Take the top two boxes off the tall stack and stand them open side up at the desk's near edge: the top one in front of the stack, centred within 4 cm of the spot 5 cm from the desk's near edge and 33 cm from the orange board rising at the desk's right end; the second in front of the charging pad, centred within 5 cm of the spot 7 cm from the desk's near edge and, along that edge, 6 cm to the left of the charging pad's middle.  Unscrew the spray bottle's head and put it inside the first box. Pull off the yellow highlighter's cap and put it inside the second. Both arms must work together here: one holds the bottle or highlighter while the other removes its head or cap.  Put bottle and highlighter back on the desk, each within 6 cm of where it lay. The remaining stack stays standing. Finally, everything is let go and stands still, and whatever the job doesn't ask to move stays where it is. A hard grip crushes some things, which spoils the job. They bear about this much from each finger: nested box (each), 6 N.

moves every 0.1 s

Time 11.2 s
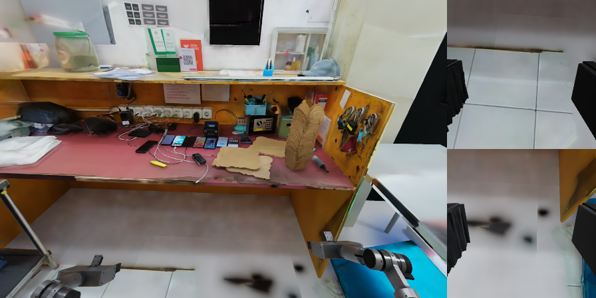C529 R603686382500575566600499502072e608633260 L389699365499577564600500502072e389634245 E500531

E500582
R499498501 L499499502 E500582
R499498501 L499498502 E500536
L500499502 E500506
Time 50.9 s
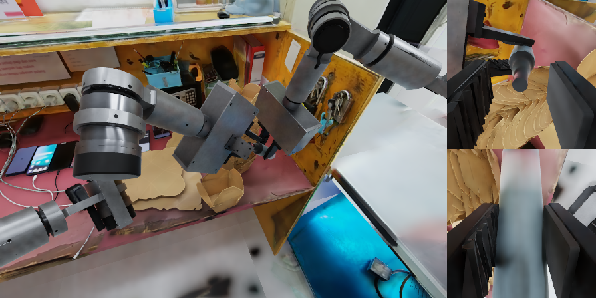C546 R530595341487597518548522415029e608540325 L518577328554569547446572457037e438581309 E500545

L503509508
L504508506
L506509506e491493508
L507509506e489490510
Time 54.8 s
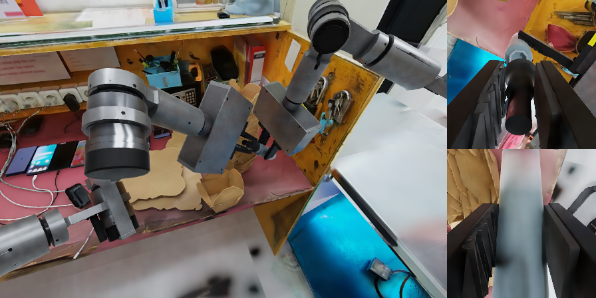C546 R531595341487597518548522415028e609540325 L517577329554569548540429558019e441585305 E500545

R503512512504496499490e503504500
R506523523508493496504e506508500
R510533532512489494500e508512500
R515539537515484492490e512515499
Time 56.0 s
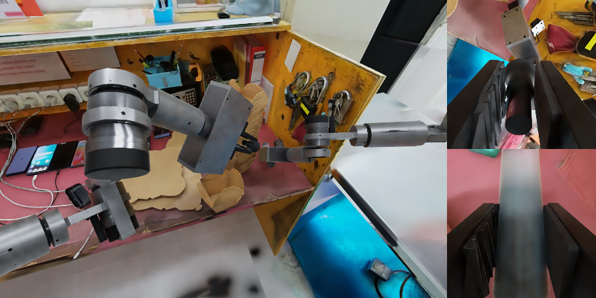C546 R547638374486574566599509511028e624557322 L517577329554569548540429558019e441585305 E500545

R505519497506483489500e508508496
R503511497503491494500e504504498
R502504499501497498500e502501499
hold
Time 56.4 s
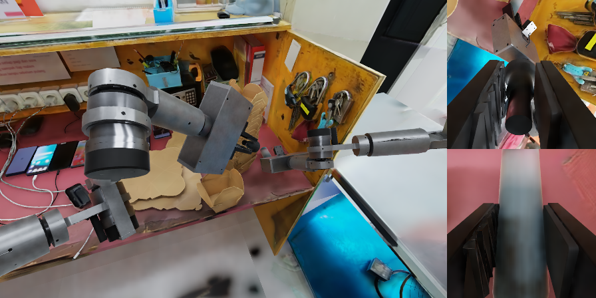C546 R548642374484572567597500523028e626559321 L517577329554569548540429558019e441585305 E500545

hold
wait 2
L500505502500501503490e500499500
R500500500500500500490 L497520506499504510490e498501501
L493539510497508517490e495503501
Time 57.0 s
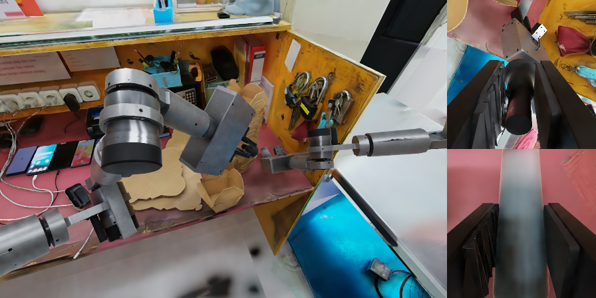C546 R548642374484572567597500523028e626559321 L517584330548575544551434556019e441585305 E500545

R500500500500500500504 L488553512495511522490e493505501
L482562510493513524490e492506501
R500500500500500500490 L477564507490515523490e491507501
L475561504488515521490e492506501
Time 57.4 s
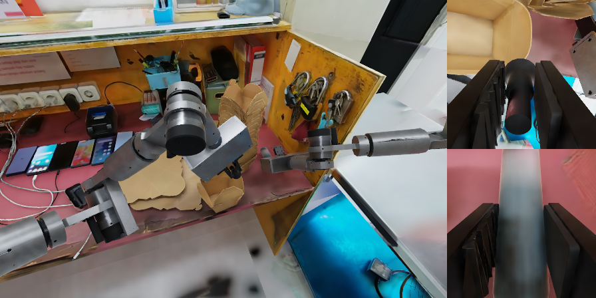C546 R548642374484572567597500523028e626559321 L509611333526593526581464546019e438588305 E500545

R500500500500500500504 L475552501488513517490e493505501
L479539499490510512490e495504500
R500499500500500500490 L487523498494506507490e497502500
L495508499498502503490e499500500
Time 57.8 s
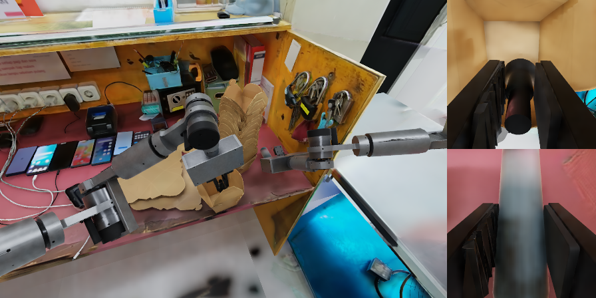C546 R548642374484572567597500523028e626559321 L501625333513598511591483538019e436589305 E500545

R500500500500500500504
hold
R500500500500500500490
hold
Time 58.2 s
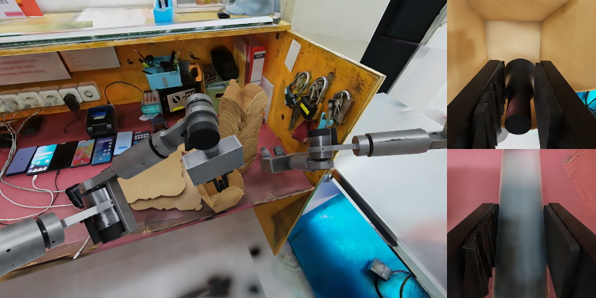C546 R548642374484572567597500523028e626559321 L501625333513599511591484538019e435590305 E500545

R499502505500500500504 L500506500
R498505510 L500512500
R498506511500500500490 L500514500
R497506511 L500514500e488498507
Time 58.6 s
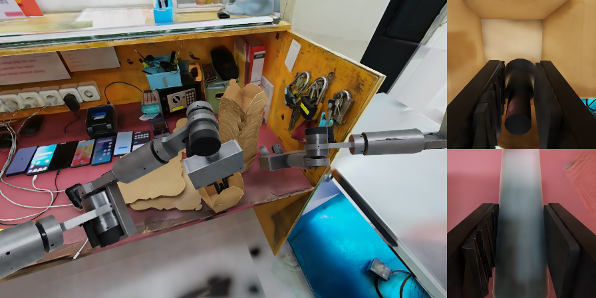C546 R547644378484572567597500523028e625560321 L502630333513599511591483538019e434591305 E500545

R497507511500500500504 L499513500e486496510
R498506509 L497513501
R499505507500501500490 L499512501
R498504506 L500513500
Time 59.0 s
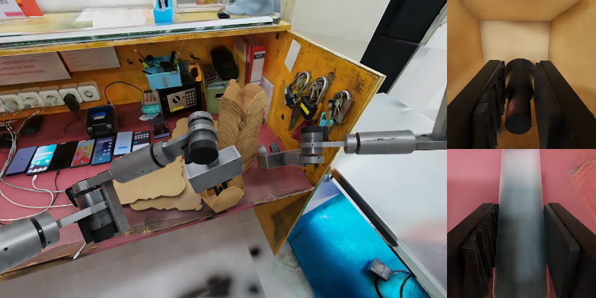C546 R547647382484572567597500523028e623562321 L501635333513598511591483538019e430591307 E500545

R498503506500500500504 L500514500e491499504
R499503506 L499514499e489497506
R499504506500500500490 L497514501
R499504505 L499512501
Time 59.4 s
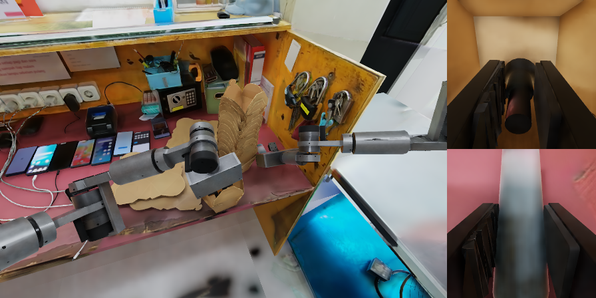C546 R546648384484572567597500523028e622563322 L501641333513598511591483538019e428592307 E500545

R499501503500500500514 L500507500499500500514
R499500501500500500514 L500502500500500500511
R500500500 B500500500
R500500500
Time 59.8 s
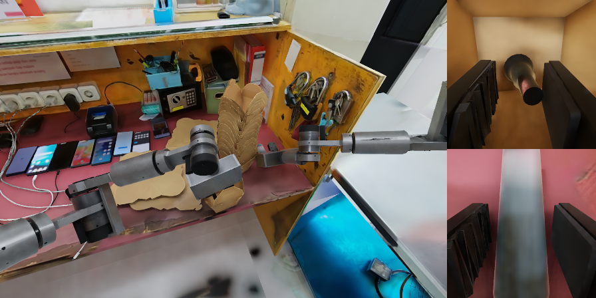C546 R546648385484572567597500523042e622563322 L501643333513599511591484538030e427592307 E500545

hold
hold
hold
hold
R504487483 L500488500
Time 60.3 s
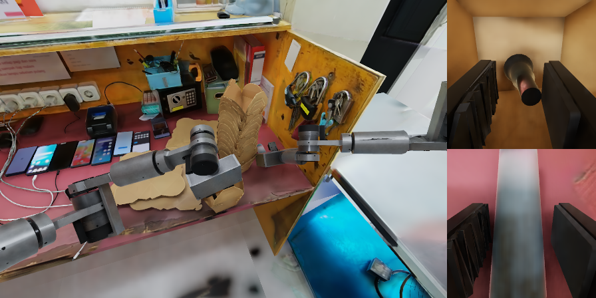C546 R546647383484572567597500523042e622562322 L501642333513599511591484538030e428592307 E500545

R509474465 L500476500
R503463469 L501473501
R500456480 L501473501
R496452486 L501472500e500478513
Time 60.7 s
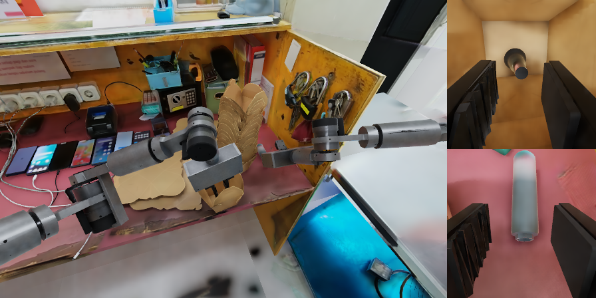C546 R547632371484573567597500523042e627553321 L501631333513599511591484538030e429587310 E500545

R494450489 L501472500e499476514
R493449491500498502500 L500472502
R493449493499496503500 L500473501
R493448496499494504500 L499472501501501499500
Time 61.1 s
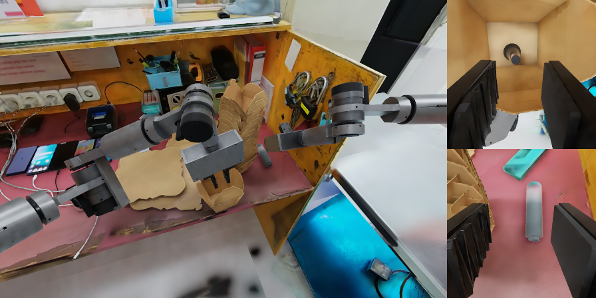C546 R545610367479573565596503528042e630541320 L501619333513599511591484537030e430578314 E500545

R493448498499492505500e519465488 L498473502502502499500
R494449499498491505500e521467485 L495471502503502499500
R494448500498490505500 L493468502504502498500e493480510
R494448499498491506500 L490469504506504497500e487482511
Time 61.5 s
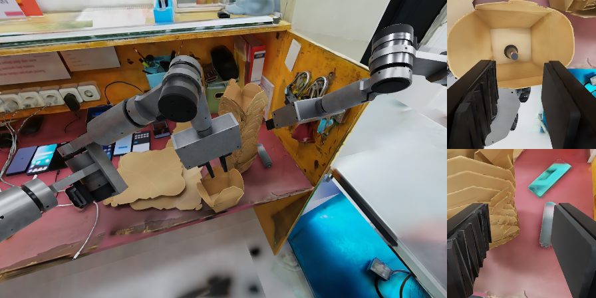C546 R541588366464573558590511542042e639529314 L498606334516597516592480533030e428572318 E500545

R494448500498491506500 L486470506508506498500
R494449499498490506500 L485470505508506498500
R494449499497491506500 L485470504507506497500
R494449499497491506500 L485470504507506496500
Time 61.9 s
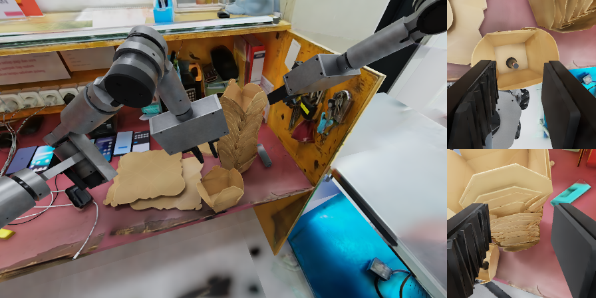C546 R538566365449572548581521555042e644525310 L492593336522594525594473522030e422568321 E500545

R493449499498490507500 L485470504508506497500
R496472500498495504500 L492483503505503498500
R499494500 L499496501
hold
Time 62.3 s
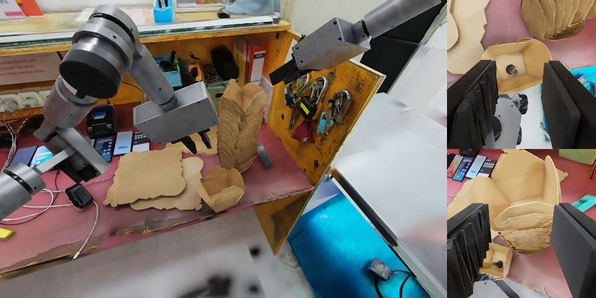C546 R537555365443570543576525560042e644523310 L488587337525592530594469516030e419565322 E500545

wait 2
R498501501499499500500e499499501
R492504505497496501500e494498503
R486506511496494502500e488497506
R483507517495493502500e483495508
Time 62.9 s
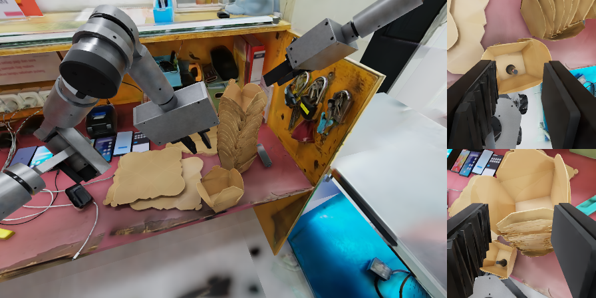C546 R533558368439571536571530563042e640523311 L488587337525592530594469516030e419565322 E500545

R483504525496494503500e479493508
R485500531499495504500e479492507
R490497533501497503500e481492506
R494494530503499502500e484493504
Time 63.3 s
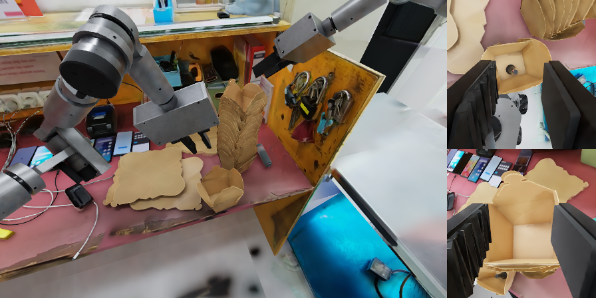C546 R527557381433568531565533568042e633520314 L488587337525592530594469516030e419565322 E500545

R497496518503499501500e491495502
R499499506e497498501
hold
hold
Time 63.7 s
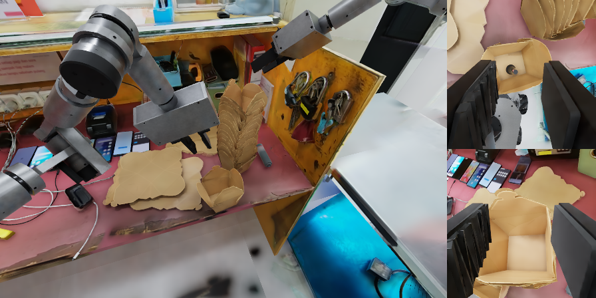C546 R527557385433566532565533569042e630519315 L488587337525592530594469516030e419565322 E500545

hold
hold
R499504503500500500484
R498509506500500501484
R498512507
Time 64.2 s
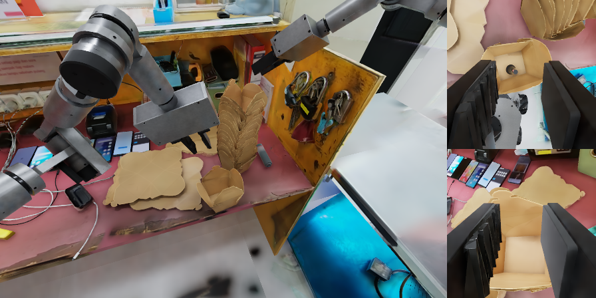C546 R527559386432566532565533569027e630520316 L488587337525592530594469516030e419565322 E500545

R498513507
R498512506
R498512506
R498509505
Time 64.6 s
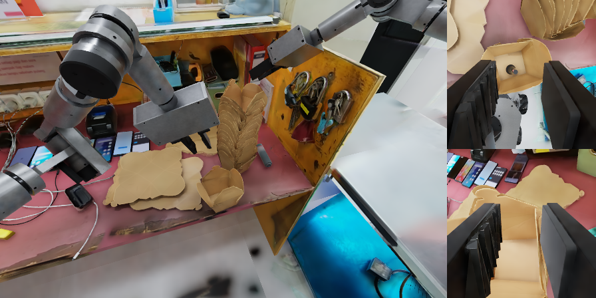C546 R526564389432566532565533569027e628523317 L488587337525592530594469516030e419565322 E500545

R498510503
R498512503
R498514503
R498514503
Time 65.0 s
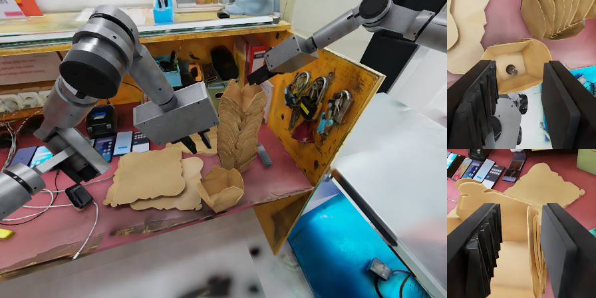C546 R525569391432566532565533569027e628525318 L488587337525592530594469516030e419565322 E500545

R498514503
R498514502
R498510502
R499504501500500499479
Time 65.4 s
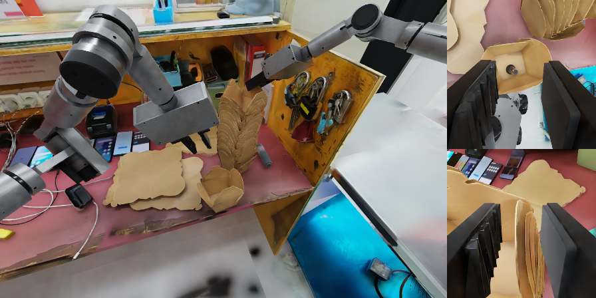C546 R524574392432566532565533569018e627527319 L488587337525592530594469516030e419565322 E500545

R500500500500500500479
hold
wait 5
R500497500
R500494500
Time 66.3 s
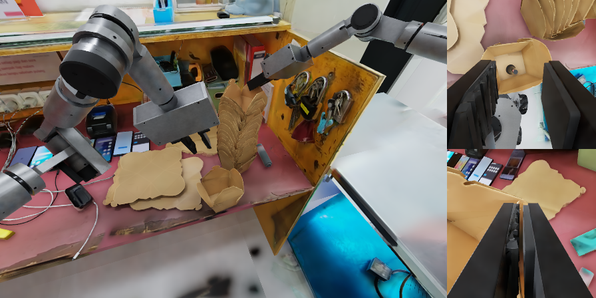C546 R524573392432566532565533569003e626527319 L488587337525592530594469516030e419565322 E500545

R500490500
R500488500
R499475500
R499463500
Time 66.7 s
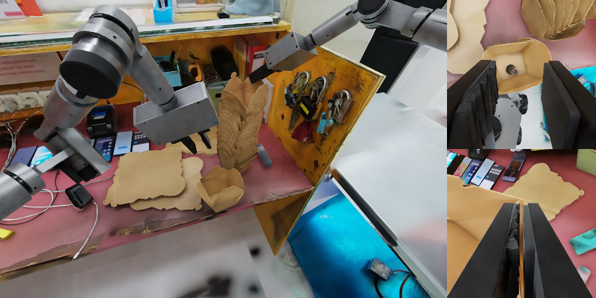C546 R524565392433567532565533569002e625523319 L488587337525592530594469516030e419565322 E500545

R499452500
R499447500
R499445500
R499445500
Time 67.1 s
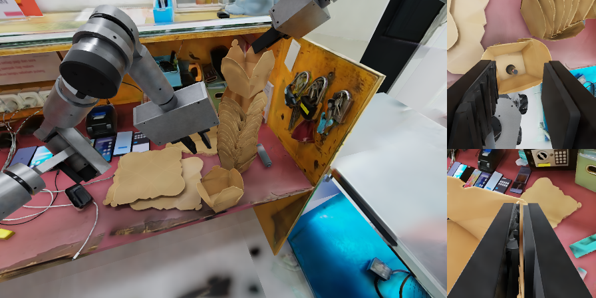C546 R524543392432567532565533569002e620516317 L488587337525592530594469516030e419565322 E500545

R498467501
R498491500
hold
hold
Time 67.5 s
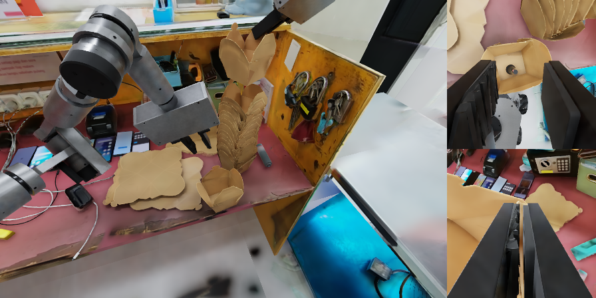C546 R523537392432566532564533569002e616513317 L488587337525592530594469516030e418565322 E500545

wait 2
B500505506
B499510511
B499515516
B499518518
B500519519
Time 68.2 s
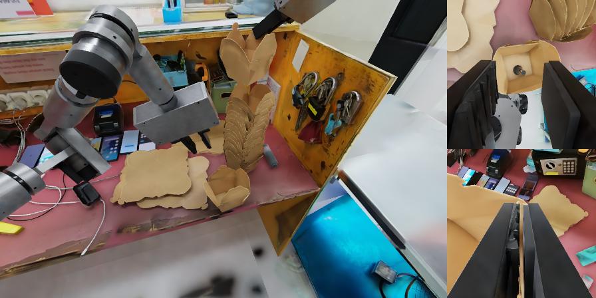C546 R522537390432566533565533568002e615513314 L486587335525592529594469515030e417566321 E500545

B500519520
B500519520
B499519520
B499519520
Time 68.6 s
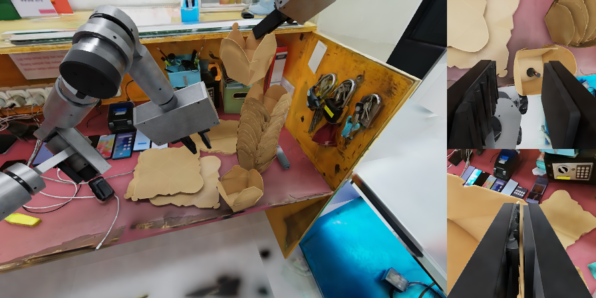C545 R520538394432566531564533569002e614514319 L485588339525592530594469517030e416566324 E500545

B499519519
B500519519
B500519519
B500519520
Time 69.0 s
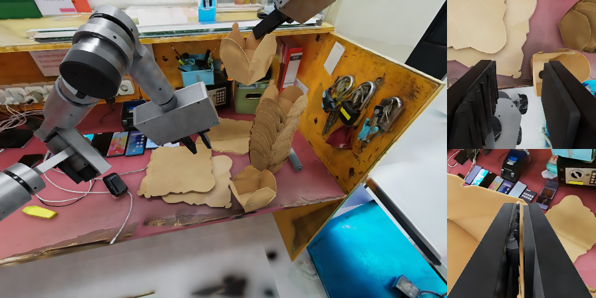C545 R519535395432566532564533569002e612511321 L484585340525592530594469517030e414563326 E500545

B500519520
B499519520
B499519520
B499519519
